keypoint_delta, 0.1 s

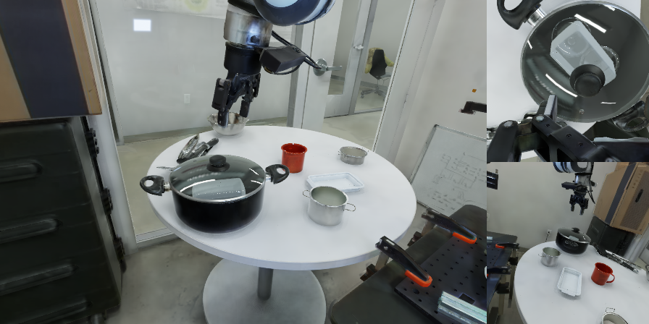R -21 182 567, -14 99 9, -51 0 -86, 82. Camera 446, 1 45 89, 100 -2 0

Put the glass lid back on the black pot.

done
